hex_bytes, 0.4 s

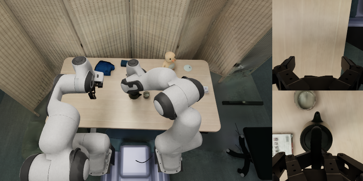R -34 1115 627, -2 100 1, -33 0 -94, 0. L -279 937 502, 0 100 1, 3 1 -100, 85. Camera 1245, -1 88 48, 100 1 0

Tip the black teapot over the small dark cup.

80480388A7FE809800FFA800800800800800800003
